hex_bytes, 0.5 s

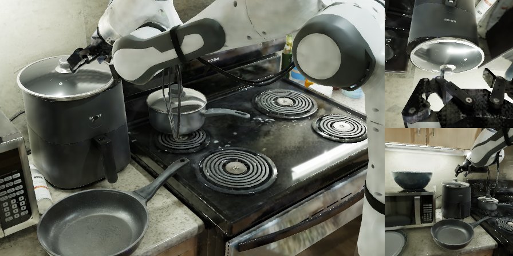R -263 459 1112, -56 68 48, -65 0 -76, 79. Camera 791, 0 50 87, 100 0 0

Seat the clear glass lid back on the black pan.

7577848C18197D3822192
